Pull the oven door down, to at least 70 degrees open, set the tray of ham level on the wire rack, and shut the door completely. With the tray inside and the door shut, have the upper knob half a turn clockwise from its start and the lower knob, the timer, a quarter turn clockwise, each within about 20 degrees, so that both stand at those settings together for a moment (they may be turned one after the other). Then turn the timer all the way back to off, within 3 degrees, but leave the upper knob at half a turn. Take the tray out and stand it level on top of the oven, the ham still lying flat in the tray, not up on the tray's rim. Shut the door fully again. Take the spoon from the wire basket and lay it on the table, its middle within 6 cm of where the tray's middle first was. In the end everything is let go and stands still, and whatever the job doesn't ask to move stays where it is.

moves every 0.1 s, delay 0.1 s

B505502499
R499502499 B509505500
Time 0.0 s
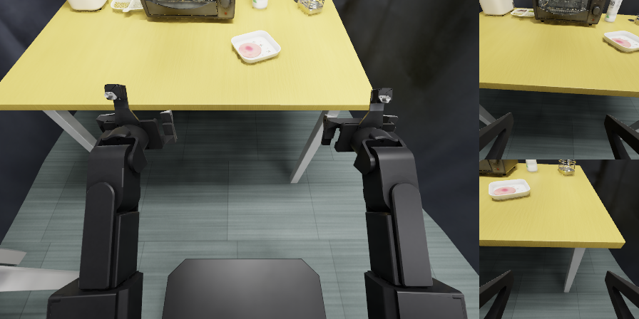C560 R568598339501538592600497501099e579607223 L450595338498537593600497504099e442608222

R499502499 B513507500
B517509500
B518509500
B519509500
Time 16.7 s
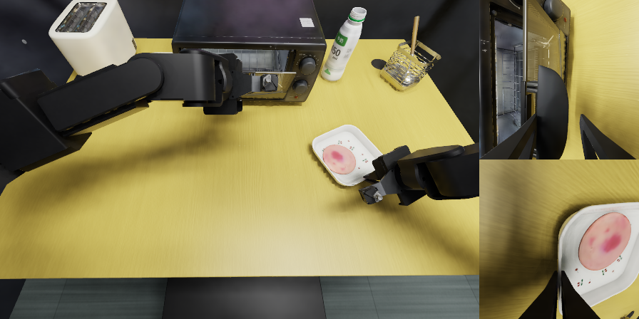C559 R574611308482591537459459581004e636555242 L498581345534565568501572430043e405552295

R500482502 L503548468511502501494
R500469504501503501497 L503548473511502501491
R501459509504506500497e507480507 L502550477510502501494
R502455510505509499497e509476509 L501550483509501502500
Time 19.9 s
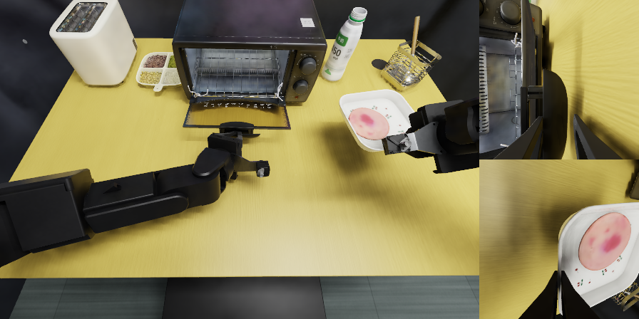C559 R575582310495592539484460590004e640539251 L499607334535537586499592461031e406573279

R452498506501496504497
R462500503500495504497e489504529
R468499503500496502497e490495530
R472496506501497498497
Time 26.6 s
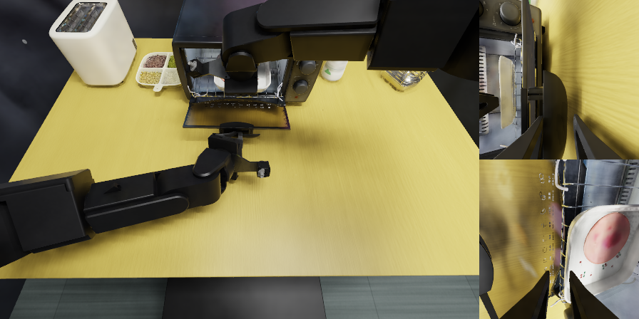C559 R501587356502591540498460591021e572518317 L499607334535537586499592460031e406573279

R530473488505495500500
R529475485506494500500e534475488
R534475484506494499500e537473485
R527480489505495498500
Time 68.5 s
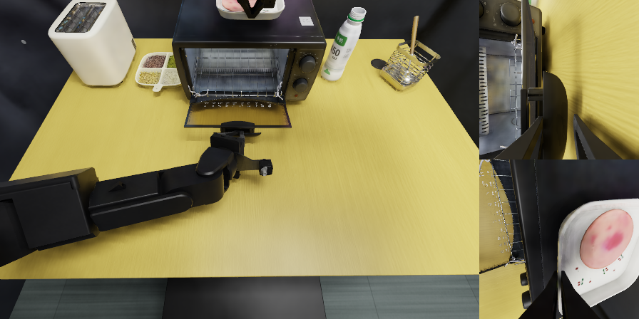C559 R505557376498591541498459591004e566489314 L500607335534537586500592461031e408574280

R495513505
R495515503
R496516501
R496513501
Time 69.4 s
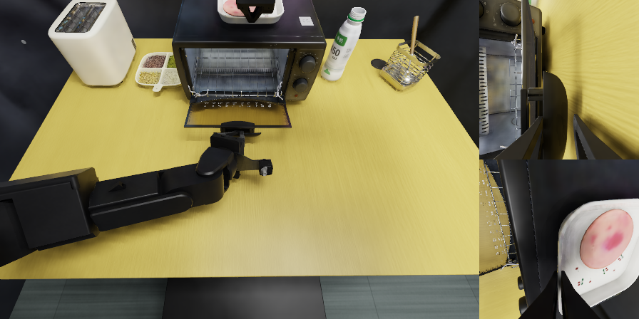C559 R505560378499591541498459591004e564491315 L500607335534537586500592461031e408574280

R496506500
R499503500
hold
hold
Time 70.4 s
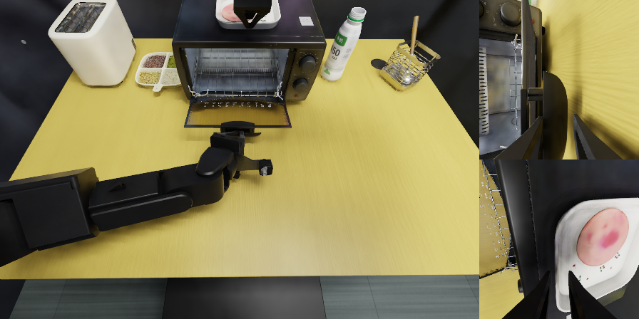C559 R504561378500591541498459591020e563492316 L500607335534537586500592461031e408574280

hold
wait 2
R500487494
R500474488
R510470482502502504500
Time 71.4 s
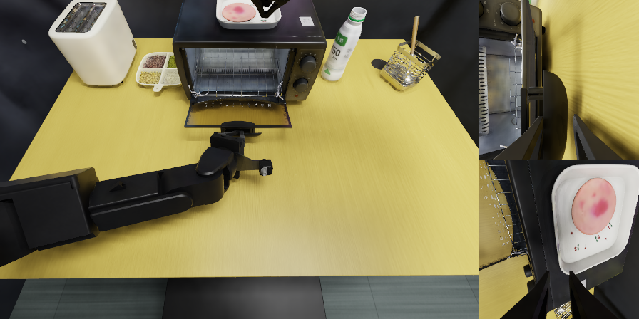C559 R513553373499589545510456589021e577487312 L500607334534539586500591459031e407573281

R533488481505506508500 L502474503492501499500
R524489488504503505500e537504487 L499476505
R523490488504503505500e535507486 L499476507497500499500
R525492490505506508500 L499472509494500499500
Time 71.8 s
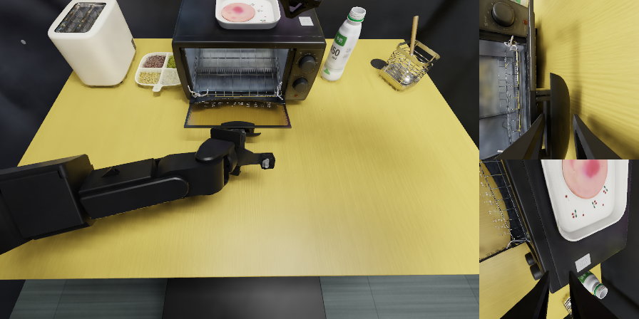C559 R524550370497586551522451584021e592488307 L500605333534550579498585447030e407569284

R536499486504507509500 L500464513494500498500
R541504491503508509500 L499463516494499498509
R538503494504507509500 L499462519494499498509
R535502496505507508500 L499462521495498498507
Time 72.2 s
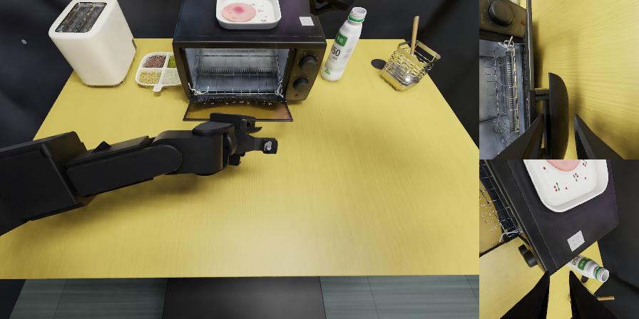C559 R537549369494581558536448577021e604492301 L500599334535563569497575433034e406564288

R536505499504508508506 L498464524495498499508
R535507502504508508506 L499467524494498499508
R536508505505508508500 L499470525494498499505e505483514
R524505501503505506500e519515487 L499478521497497499500e504490509
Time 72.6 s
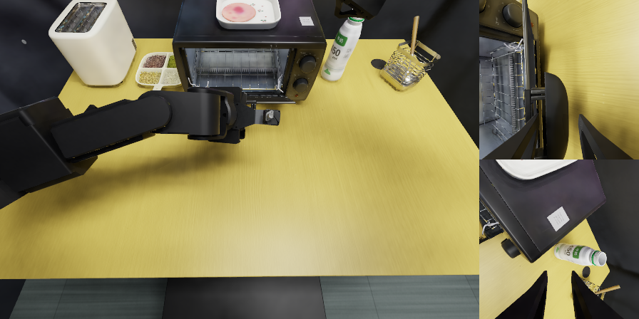C559 R550551372493576564550447569026e614496295 L500589337535572560496565424042e406556293

R525505501502506506500e518515486 L499482522496497499506
R527503506504507508500 L499484520492498500506
R539506509505509508500 L498479526492497500504
R533505506503508505500 L498483524496497499500
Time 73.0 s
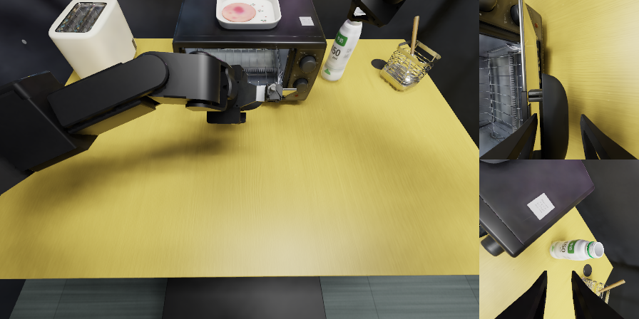C559 R558553374490572569559448562026e620501290 L500584341535578551496556417046e408552297

R534505507503508505507 L498485524497497500500
R534502510505508507507 L498488522493498500500
R545506511505512507500 L498484527491498500500
R536505507503509505500 L498487523495497500500
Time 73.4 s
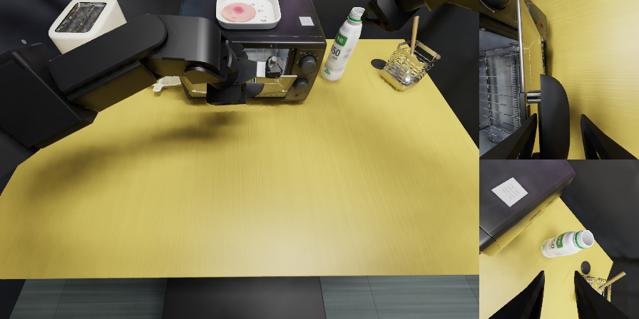C559 R569555377491567574568450554032e624504287 L501580346535583542496547412047e410546301

R533505507503508505500 L497489524496496500500
R535502510505509507500 L498491521493498500500
R545507511504511508500 L498488527491497500500
R537506506502509505500 L498490523495497500500
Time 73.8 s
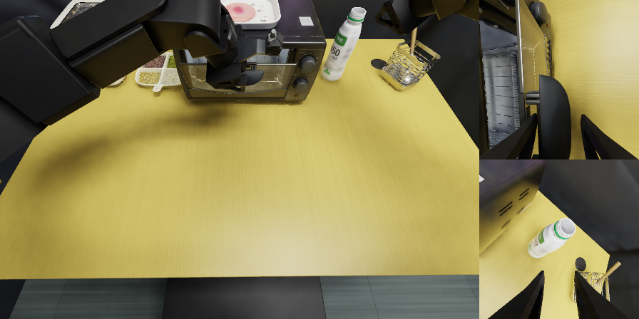C559 R577557381493563578575452546032e626507284 L500578351535587535496539408047e412542304

R537504506503509505506 L497494518499497500500
R536502509505509507506 L498497512499499500500
R547507510504512508500 L499497512498499500500
R538506505502509505500e507512490 L500497510
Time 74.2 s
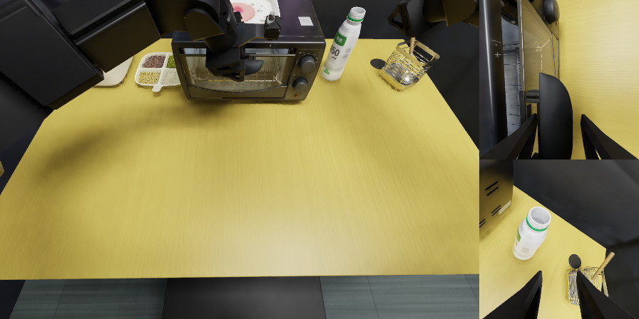C559 R589560385495558582584457535037e628511282 L500576358535589531498534406047e415538307

R537504506503509505500e507512491 L500497509498498501500
R538503509506509507500 L500497509
R546507510505511508500 L501496512499499500500
R537505505502509505500 L500497509
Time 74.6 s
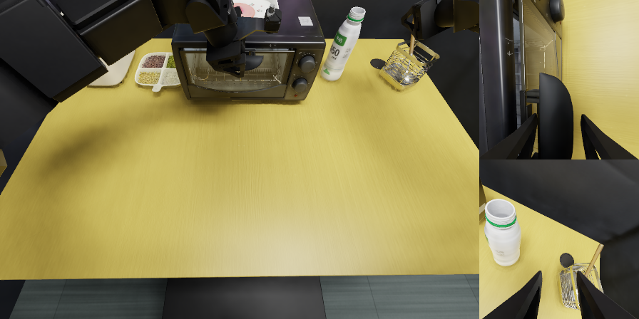C559 R600563389499552585590463524037e630515280 L500575360534589529499531405047e417537308

R536505506503509505506 L500498506
R536507511505510507506 L500498503
R540513512504511507500 L500498502e501492502
R532519515503509506500 L500498502e501492502
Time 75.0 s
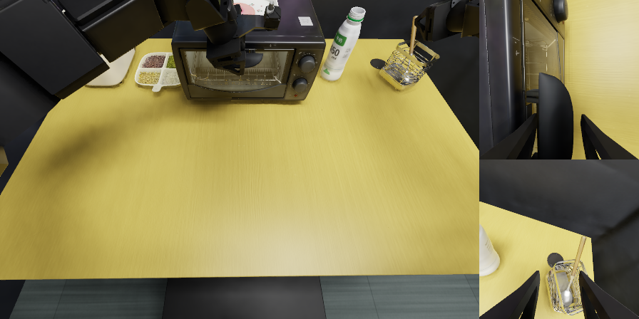C559 R613566393505548588594469512042e629518281 L500575361534589529499531405047e417536308

R519518518503507506500 L499498502
R513518517503506506500 L499499502
R509512510502504504500
R511509507501504503500 L499500500
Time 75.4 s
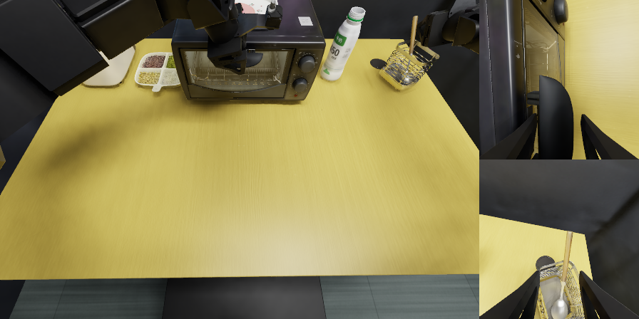C559 R620572399509545589597475503042e626523285 L500575361534589529499531405047e418534309

R509506508502504503500 L500499499
R506509509501503503500 L500499498
R503510507501502503500 L500499497
R505507506501503502500 L500499497
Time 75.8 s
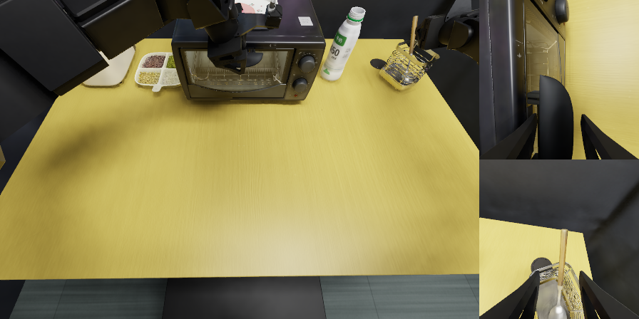C559 R623576402511543589597477499042e624525287 L500575362534589529500531405047e418534309

R506505505501503502500 L499500497
R504505505501502503500 L499500497
R502506505501502503500 L499500496
R503505504501502502500 L499500496
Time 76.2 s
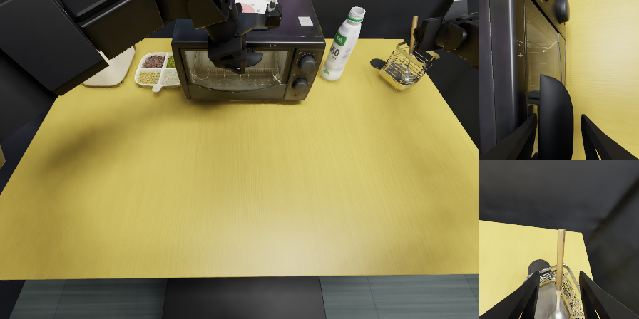C559 R624578404512543590598478497042e621527290 L500575362534589529500531405047e418534309

R502503502 L499500496
L500501496
L500501496
L500501497
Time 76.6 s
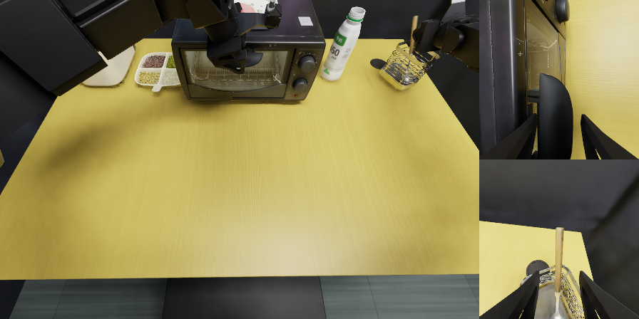C559 R625579404513542590598478496042e620527291 L500574361534589529500531405047e417534309

L500501498
hold
hold
hold
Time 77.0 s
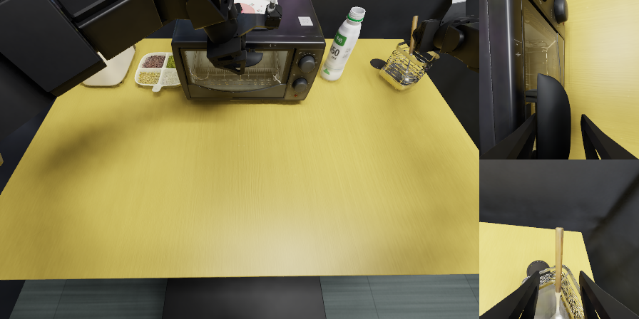C559 R625579404513542590598480495042e619528292 L500574361534589529500531405047e417534309

hold
R501506514500501502500 L499492499
R503513527500501503500 L498484499
R506514531500502501494 L497474497
R511510526500504500494 L497464495
R520502515501505499489 L492469485
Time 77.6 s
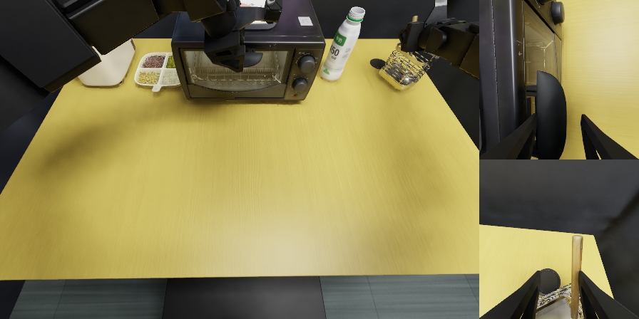C559 R621585414508543590599484499038e608531300 L499570359533590527500529404047e415532308

R522495507500506498493 L486476477e476483490
R518497502500504498500 L489487482e481483492
R513496501500502498500 L490490487
R506499503e487502507 L499494494
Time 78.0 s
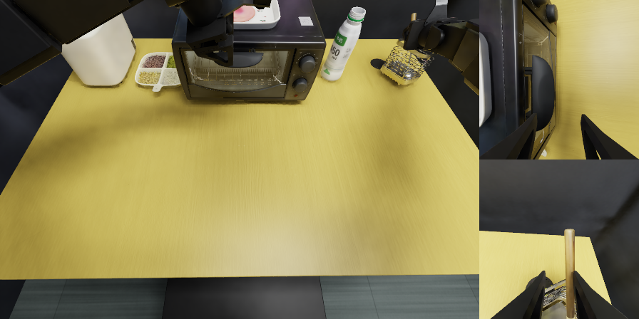C559 R626586416512542590599484495029e597532308 L494561352534590528501530405047e408526305

R499498505501500499492e487502507 L494498482
R500495505501501498492 L486496476e479491487
R502494502500500498485 L484492474e476484485
R503482504500500498487 L490494486
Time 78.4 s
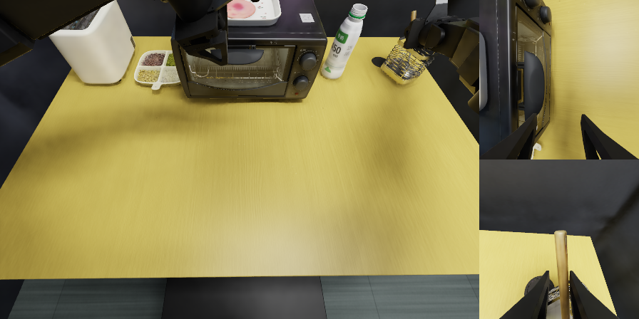C560 R629584411512542590599484494019e598530303 L494557340534590528501529404047e407521298

R500470508500499499489e508483499 L501495495
R500456509505497499492e525480490 L503499499
R504448508507497494495 L503500500e501488501
R500459504508498503495 L502499500e501486501
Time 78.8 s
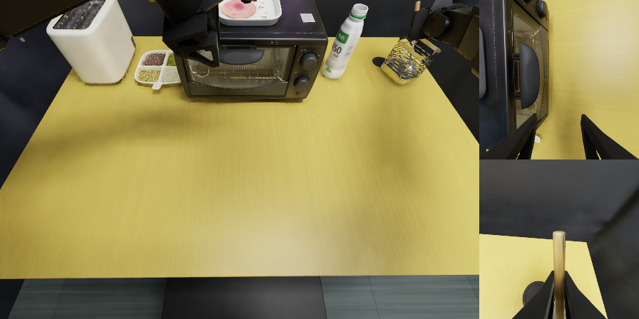C560 R629576413514542590598481494009e601527302 L492555338534590529500530405047e404517296

R499461502508497500491
R496459502510497500491
R496455502511496500491
R500465501507497500491
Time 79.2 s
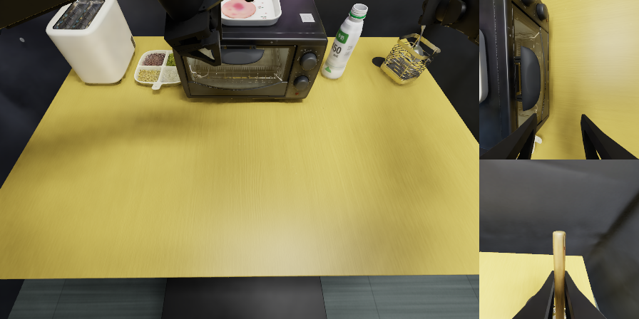C560 R629565413511533594598483494009e610523297 L493554338534590529499531405047e404514296

R501471500506498499491 L500502500e500490500
R501473500506499499491 L499502500e500490500
R501473499506499499491 L497501501
R503472500506499499491
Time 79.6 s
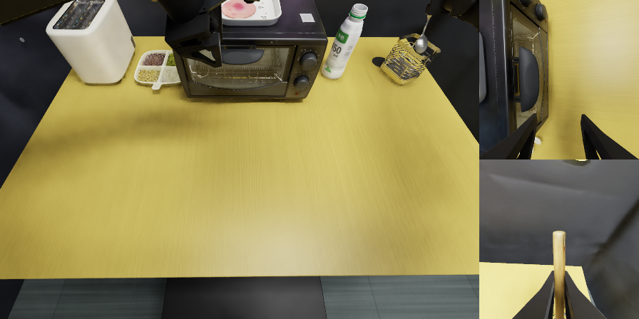C560 R629559413510527596599484494009e613521294 L493555337534590529499531405047e404512296

R502475500505498499491
R503477499505499499491
R504478499505499499491
R504479499504499499491
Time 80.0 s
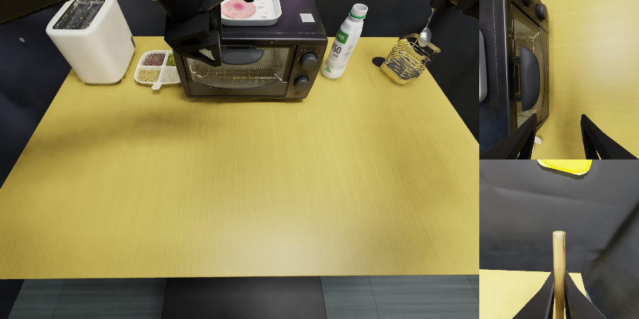C560 R629554413509522597599484494009e615520293 L493555337534590529499531405047e404511296

R505479499504500499491 Le500493500
R504480499504500499491 Le500493500
R503483499503499499491 L498501500
R503485499
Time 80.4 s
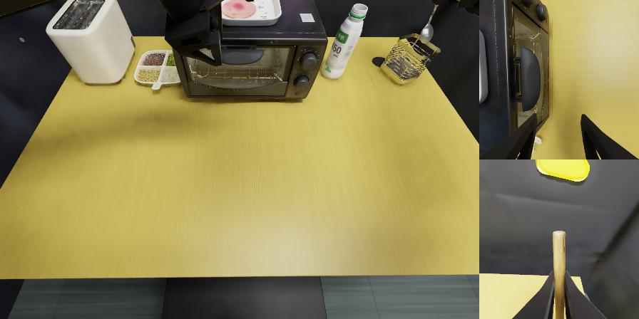C560 R629552413509520598599484494009e616520293 L493554338534590529499531405047e404510296

R505485499 L500502499
R505486499
R505486499
R504489499 L500502499
R500496499 L500502500
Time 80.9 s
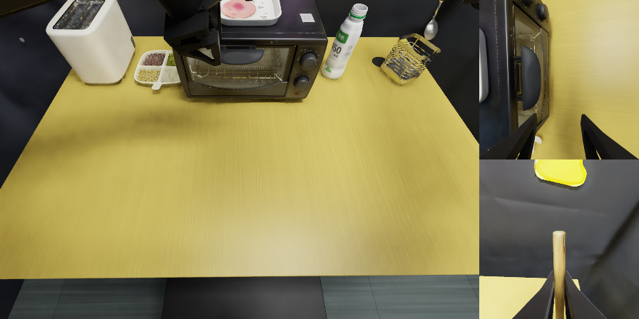C560 R630549413509518598598484494009e616519292 L493554338534589529499531405047e404509296

L500503500
R498501500 L500502500
hold
R502501500
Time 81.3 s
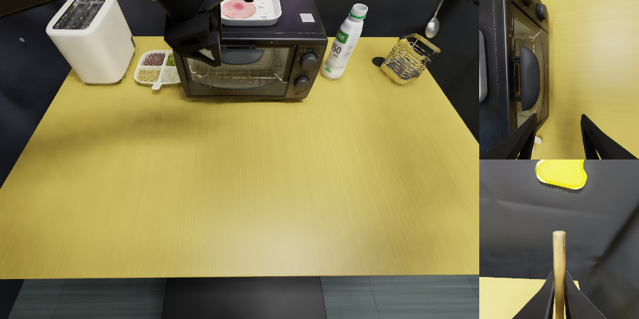C560 R630548413508518598598483495009e618518291 L493555337534590529499531405047e404509296

R502501500
R502501500
R502502500
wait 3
R498502485497501500491
R495502470494501501491
R486501460493496502491
R483503475495496502491
R475504478496495502491
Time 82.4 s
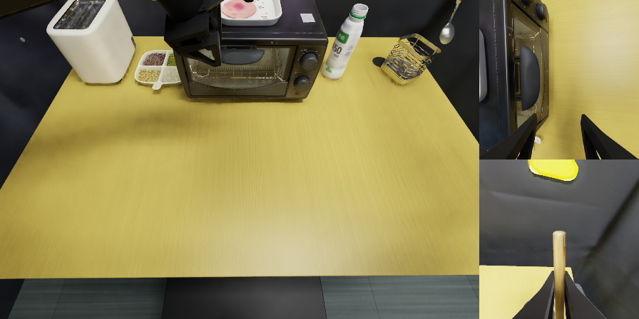C560 R633546402513525596598483492009e627516281 L493555337534590529499531405047e404509296

R474507472493496503491
R477506461492496503491
R487506473495498501491
R480510475494497502491
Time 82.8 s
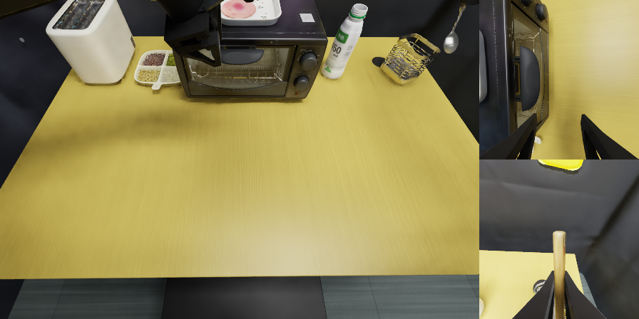C560 R628546392511532594599484494009e634514273 L493555337534590529499531405047e404509296

R475515472491497502491
R471515464490496502491
R481513475493498502491
R476519478491497502491e505506491
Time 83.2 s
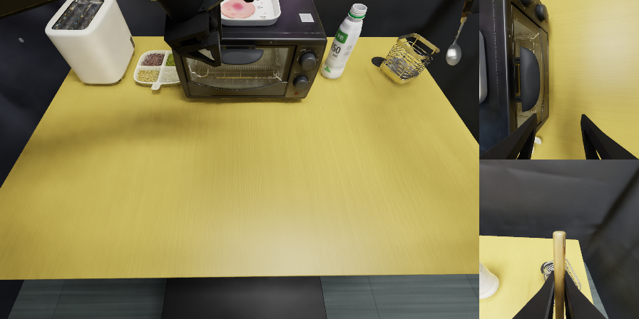C560 R623548382510541591599486495009e638513266 L493555337534590529499531405047e404509296

R471525477488498502491e503507495
R466526472488497503491
R475518480493497502491
R477521481492497502491
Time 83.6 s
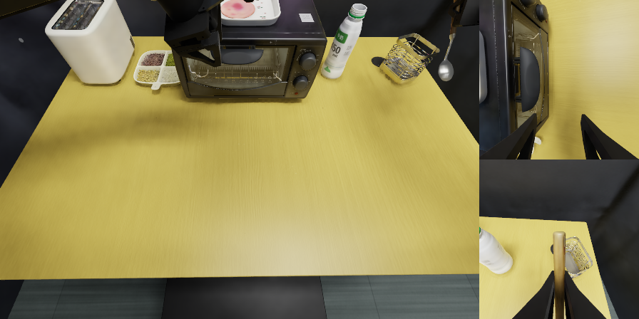C560 R616553375509553585599488497009e639514264 L493555337534590529499531405047e404509296

R475528477488499502491
R468532473486498503491
R473526480490496502491
R473526481490497502491
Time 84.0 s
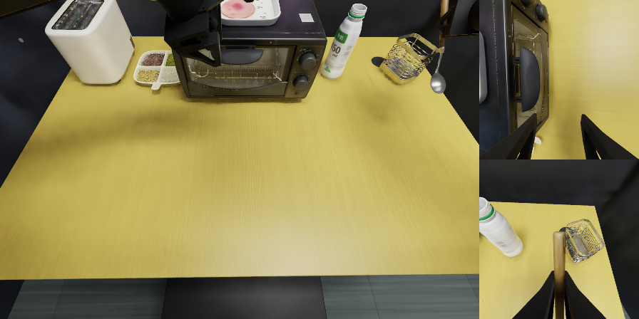C560 R609558368508562578599490497009e639514264 L493555337534590529499531405047e404509296

R471530477487499502491
R462533473486497502491
R465526482490495502491
R464527482490494503491
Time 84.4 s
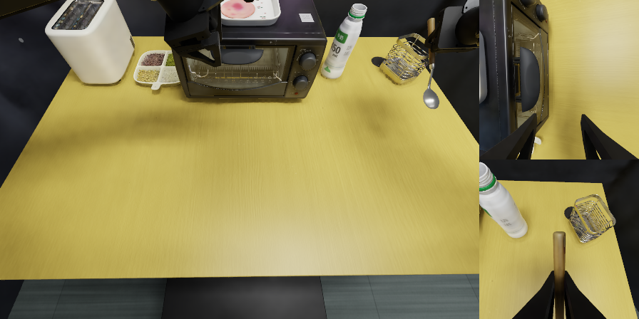C560 R604564361509572569600492496009e638514265 L493555337534590529499531405047e404509296

R467531477488497503491
R462535473486497502491
R458537473486495503491
R458536474487495503491
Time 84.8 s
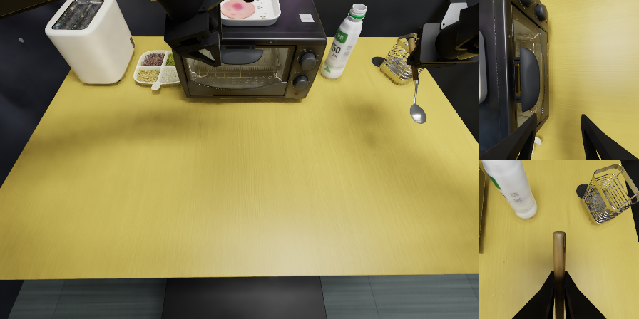C560 R596571354507580559600494496009e637515268 L493555337534590529499531405047e404509296

R465535474487497502491
R466536474488496502491
R465537475488496503491e490521513
R469536475488497503491e491522511
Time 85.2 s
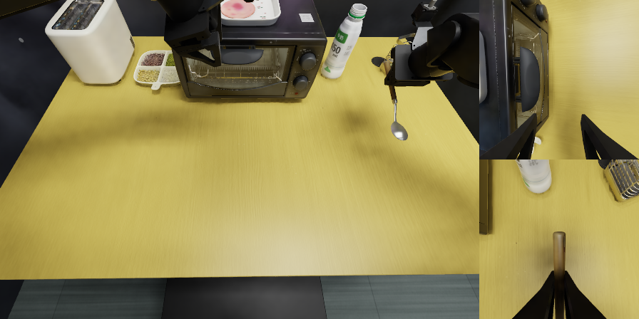C560 R587581347505588548600496497009e634519273 L493555337534590529499531405047e404509296

R468535477490497503491
R468529480492497503491
R470528481492496503491
R471531479491496503491
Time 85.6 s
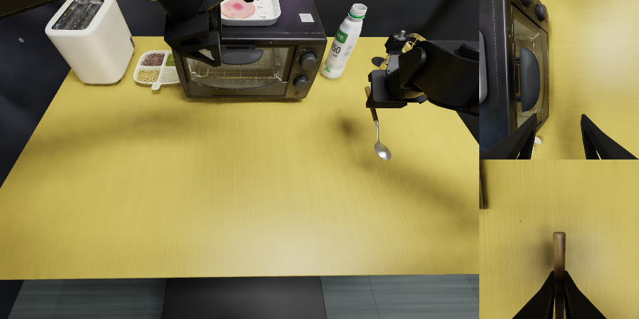C560 R580591341503593538600498497009e631524276 L493555337534590529499531405047e404509296

R474529479491498502491
R475528479491498502491
R477525482492497502491
R483524485494497501491
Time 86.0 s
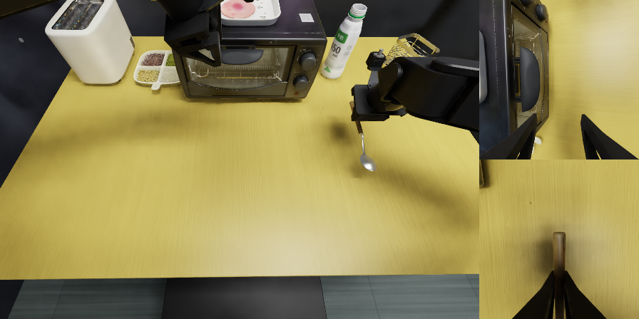C560 R574598337501595531600500498009e628529279 L493555337534590529499531405047e404509296

R488523487495498501491
R490522488496498501491
R492521490496499501491
R493516493496499500491
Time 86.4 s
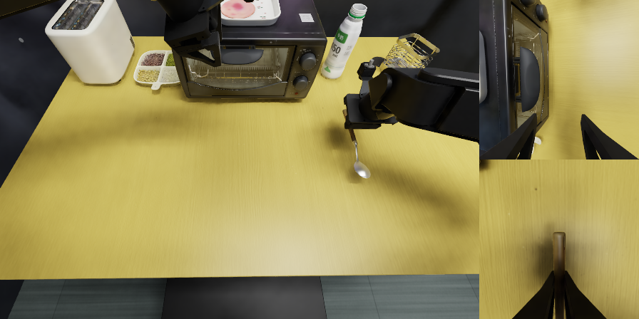C560 R571602334500596528600500499009e627531280 L493555337534590529499531405047e404509296

R493516494497499500491
R493516495
R494519493497499500491
R494519492496499500491
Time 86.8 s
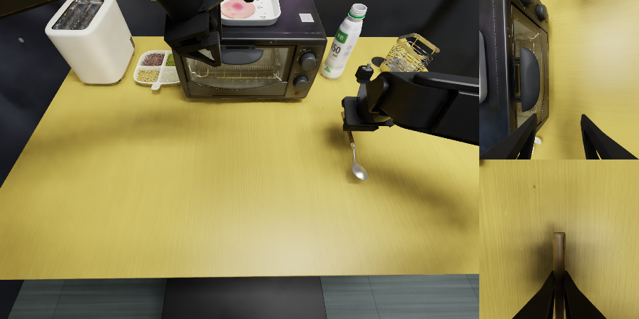C560 R571604334500596528600500498009e626532280 L493555337534590529499531405047e404509296

R494515493497499500491
R494512494
R494512493497499501491
R494512493497499501491
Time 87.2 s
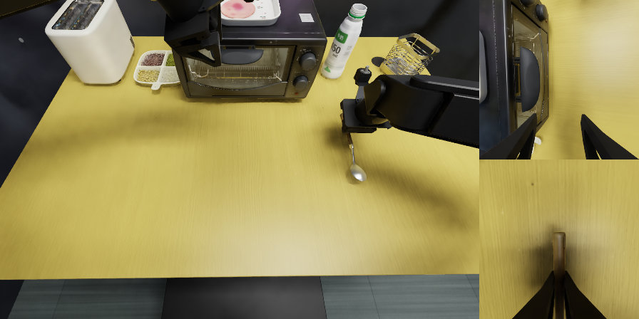C560 R571606334500596528600500498009e626533280 L493555337534590529499531405047e404509296

R495512493497499500491
R495508495
R497505497
R499503498
